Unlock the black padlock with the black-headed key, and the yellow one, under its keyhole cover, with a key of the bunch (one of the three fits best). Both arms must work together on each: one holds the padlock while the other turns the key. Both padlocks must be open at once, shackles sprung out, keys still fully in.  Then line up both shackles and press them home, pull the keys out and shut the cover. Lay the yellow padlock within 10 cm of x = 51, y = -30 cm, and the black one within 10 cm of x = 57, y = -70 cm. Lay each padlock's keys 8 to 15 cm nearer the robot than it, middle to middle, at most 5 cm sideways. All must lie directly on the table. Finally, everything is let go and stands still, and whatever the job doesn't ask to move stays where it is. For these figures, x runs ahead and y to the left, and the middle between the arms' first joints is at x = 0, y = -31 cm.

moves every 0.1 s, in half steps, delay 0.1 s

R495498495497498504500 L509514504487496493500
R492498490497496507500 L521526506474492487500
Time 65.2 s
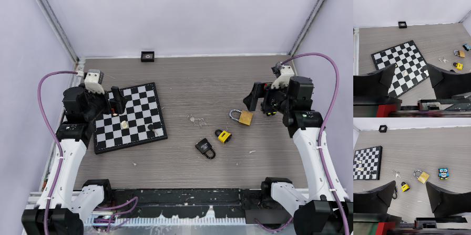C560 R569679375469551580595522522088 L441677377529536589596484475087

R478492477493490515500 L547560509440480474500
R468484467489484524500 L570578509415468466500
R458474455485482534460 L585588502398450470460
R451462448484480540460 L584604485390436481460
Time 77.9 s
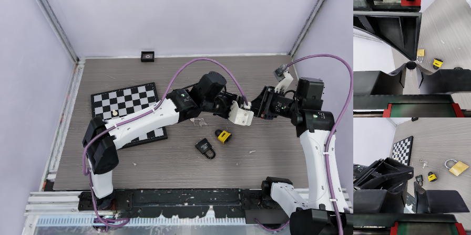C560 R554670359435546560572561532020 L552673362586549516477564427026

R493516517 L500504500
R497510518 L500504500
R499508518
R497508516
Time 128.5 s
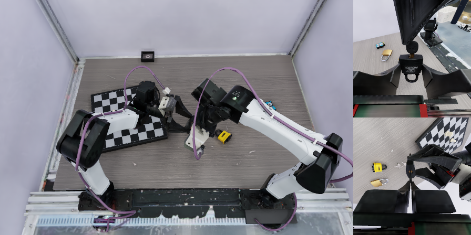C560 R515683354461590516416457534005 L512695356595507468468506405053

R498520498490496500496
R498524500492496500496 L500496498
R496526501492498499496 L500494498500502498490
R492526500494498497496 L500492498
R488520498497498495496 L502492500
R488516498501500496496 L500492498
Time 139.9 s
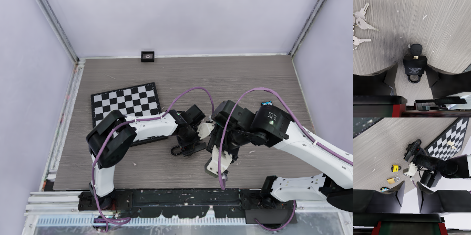C560 R529676333462591514415459533035 L509734351533594509527500404075

L496500497
L496500497
hold
hold
hold
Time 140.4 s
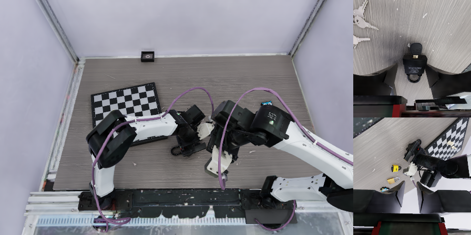C560 R529676333462591514415459533035 L508735351533594509527499404075

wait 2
L500494500500502498508
L498488498500502498508
L493474497500502498505
L489458496
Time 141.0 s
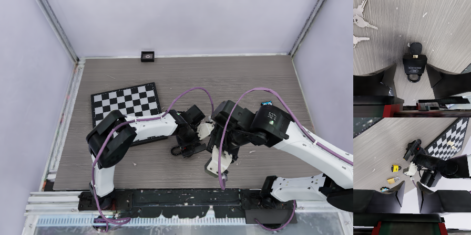C560 R529676333462591514415459533035 L508735350532594508527499404082

L484434497
L481416503503504496500
R498500500 L490392531503520496500
R496500501 L503374558505534495500
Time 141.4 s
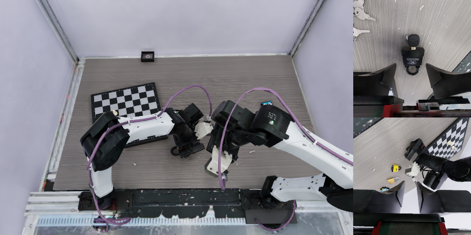C560 R529676333462591514415459533035 L504727349530595507526499403082

R496500501 L525364592507556493489
R493498503 L531376604505574497489
R493496503 L534420588500584502492
R493494503 L532456567497590507500
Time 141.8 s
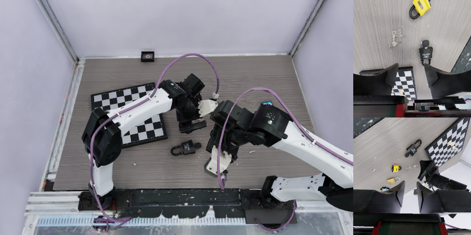C560 R529676333463592514415460534035 L512703370539592508502508400072

R493492503 L535490529495588507500
R496492501 L549500509496586501500
R496492501 L564522484494580497500
R498492502 L579540470495574495500
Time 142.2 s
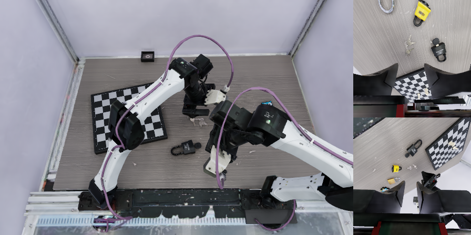C560 R529677333463592514414461534035 L519702378538592495466509407072

R500492500 L593564450495568493500
R500492498 L608578433496562491500
R502492498 L602584432495550493500
R502492498 L598584443496540491500
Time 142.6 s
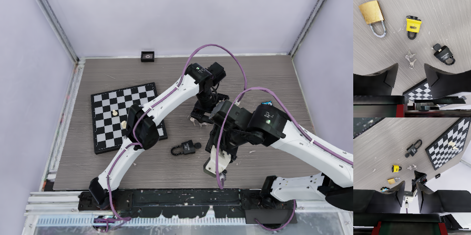C560 R529677333463592514414461534035 L530711372534592484443507418072

R502492498 L575568467498524489500
R502492498 L554552484498514491500
R502492498 L534526494498508491500
R502494498 L525514497498506491500
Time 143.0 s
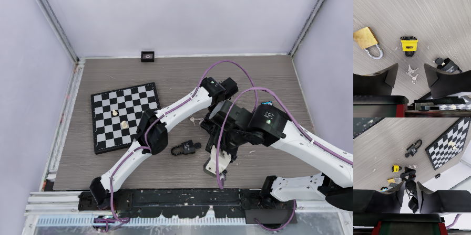C560 R529676333463592514415460534035 L539721366532592479433506426072

R500496498 L519510497497504493500
L519506497498504491500
L517506497497504493500
L515506495497504493500
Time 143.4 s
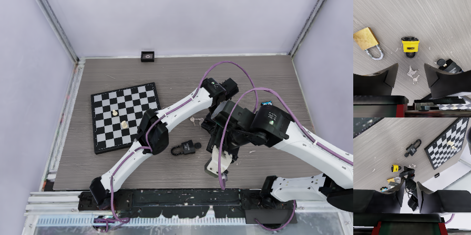C560 R529676333462591514415459533035 L540722366533592479433507426072

L511506494497504495500
L509506496496504497500
L505506497
L503506496
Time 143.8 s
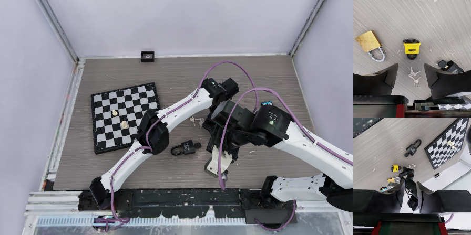C560 R529676333462591514415459533035 L542723366535591478433509427072

L497500495
L497492495
L496492497
L498490498
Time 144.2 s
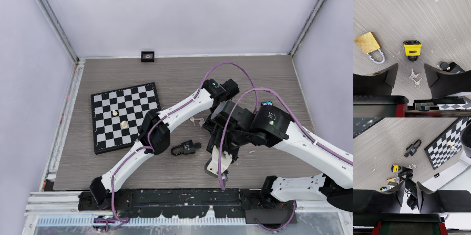C560 R529676332462591514415459533035 L543724366535591477432508427072

L498494500
hold
hold
hold
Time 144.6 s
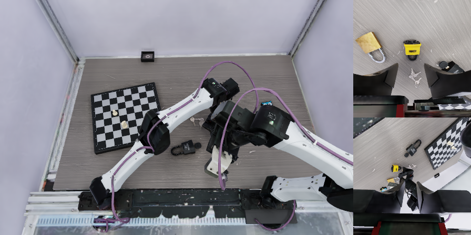C560 R529676332462591514415459533035 L542723366535591477432508427072

L503506493
L509512487500498500500
L514524478
L523524478
L529510485505494493500
L527488499508492489500
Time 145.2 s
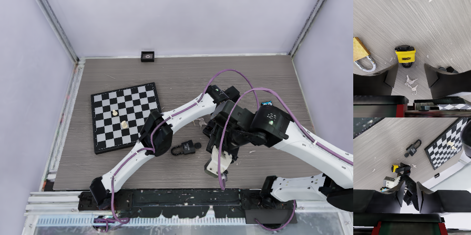C560 R529676332462591514415459533035 L543732360530591473430502428072

L523482506508492489500
L520474510510492490500
L520472510510494490500
L517476507508494491500
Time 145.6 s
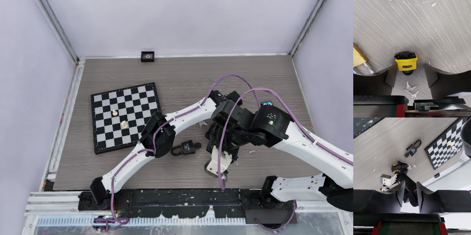C560 R529676332462591514415459533035 L545735359531591474432503427072

L517478507508494491500
L513480507507494493500
L513484507507496493500
L513488505507496493500
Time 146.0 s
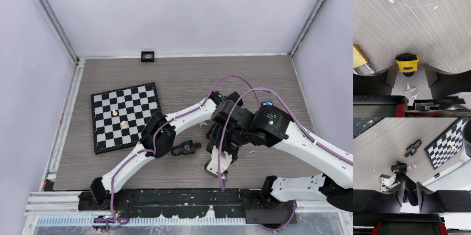C560 R529676332462591514415459533035 L546735359533591474432504427072

L513486505507496493500
L513488507507498495500
L511488506507498495500
L511488506507498495500
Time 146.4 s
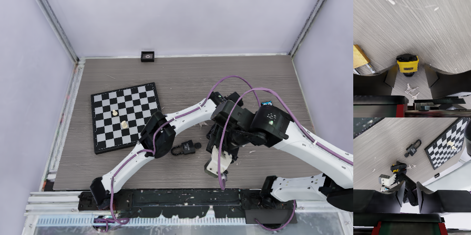C560 R529676332462591514415459533035 L546735359533591475432505427072

L508488510507496495500
L506488511505496497500
L504488509505496497500
L504488509505498497500
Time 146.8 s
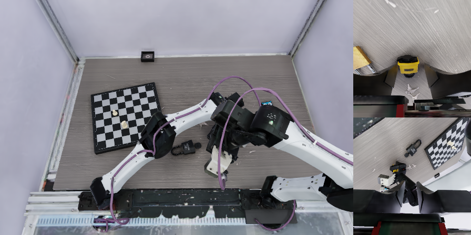C560 R529676332462591514415459533035 L547735359534591475433505426072

L502490509
L501490506
L499490504
L500492502
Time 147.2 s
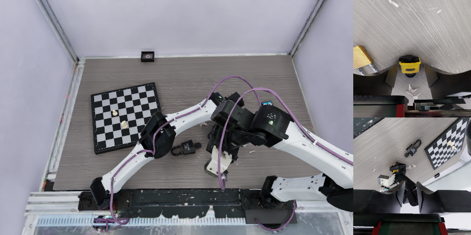C560 R529676332462591514415459533035 L548735360535591477433507426072

L498492502
L498492500
L498492500
L498494498
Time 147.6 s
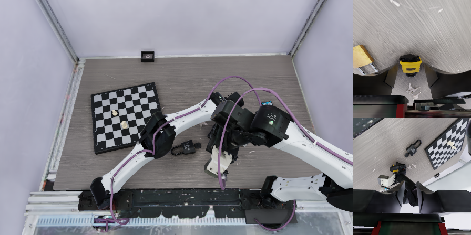C560 R529676332462591514415459533035 L548734360535591478433508426072

L498496500
hold
hold
hold
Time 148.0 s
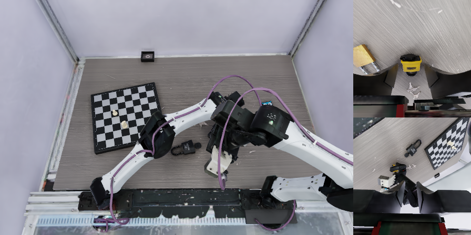C560 R529676332462591514415459533035 L548734360536591478433508426072

hold
hold
hold
hold
hold
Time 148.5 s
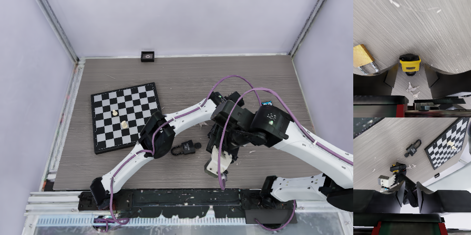C560 R529676332462591514415459533035 L547734360535591478433508426072

hold
L502500498500500500460
L502500498500500500460
L502500500500500500460
L502500500500500500460
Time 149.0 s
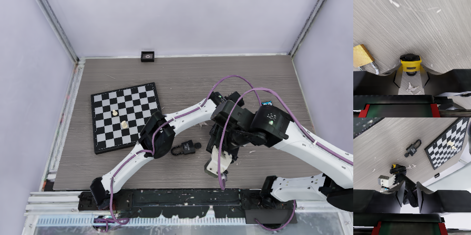C560 R529676332462591514415459533035 L547734360535591478433508426044

L504500501500500498460
L504500501500500498460
L504500503
L504500503
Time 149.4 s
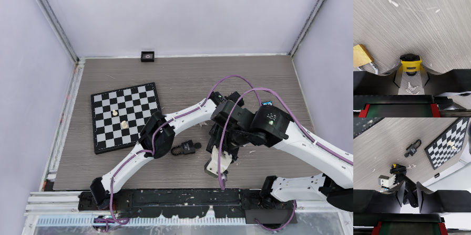C560 R529676332462591514415459533035 L547734359535591477433507426044

L504500503
L504500501
L504482501
L504466501503500496490
R502502500496502501500 L492440509507498495490
R506506499494504501500 L479422516511498494490
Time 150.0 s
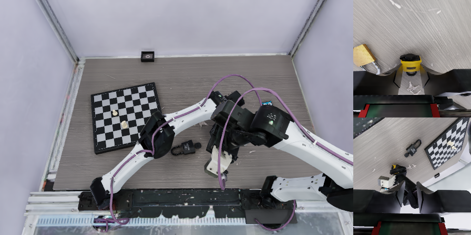C560 R529676332462591514415459533035 L548732360536591478433509426044

R506506499492504500500 L475424516509498494490
R507512495486508499500 L456422526517498495490
R511518494480512498500 L441434544523496494490
R516522493478514498500 L427452553525494497490
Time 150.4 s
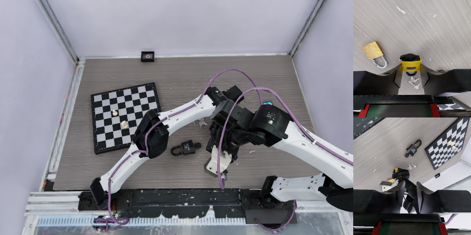C560 R529676333462592513416460536035 L544722361539590482434514427044

R519522487474514497500 L424452567531492496490
R521522484472514499500 L431448572534492490490
R522526480470516498500 L433448573538492491490
R522526480467516500500 L434444569539492489490
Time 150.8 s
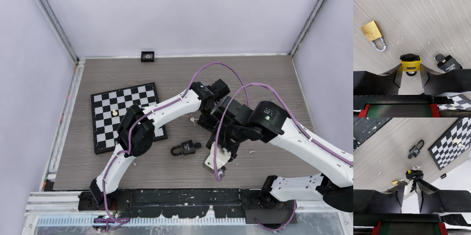C560 R531678333463593509418463544035 L533717367541591492437522426044

R523526476465516500500 L434442571539492487490
R523528476465516500500 L438446568537492487490
R523530474464516499500 L436444567539490487490
R522530472463518501500 L439442566539488485490
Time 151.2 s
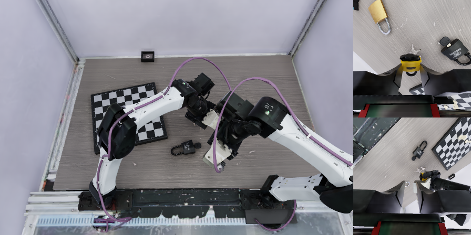C560 R533680333463593501423468556035 L522709376546588508442537427044

R522526472465516502500 L446448557537488487490
R520524469463518503500 L446440557538486485490
R520524469462518505500 L446436561540484483490
R518522471467516504500 L456448551535486486490
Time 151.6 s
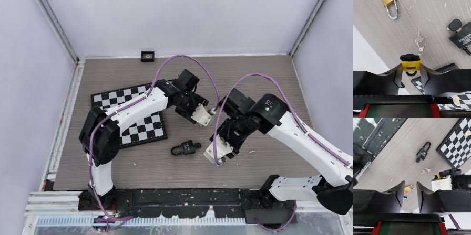C560 R535682332461592495429473565035 L514703380550584520448548430044

R518520471464516505500 L454444550536484482490
R516518470462518507500 L456440549539482479490
R520518471459524511500 L455438544541478477490
R520518471457524512500 L455430542544474474490
